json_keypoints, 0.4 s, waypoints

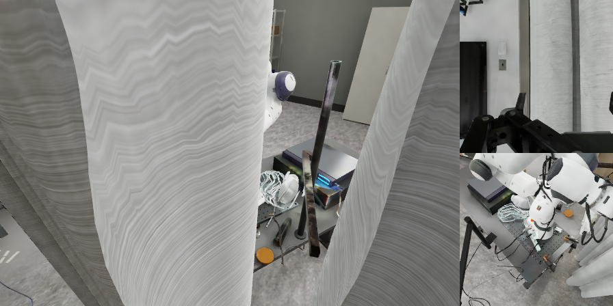R 390 28 574, 82 43 -37, -46 89 0, 87. Camera 391 693 805, -41 -75 -52, -88 48 0
{"arm": {"points": [290.9, -22.7, 618.9, 414.3, -19.3, 573.9, 365.1, 76.0, 574.0]}}

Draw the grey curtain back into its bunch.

{"done": true}
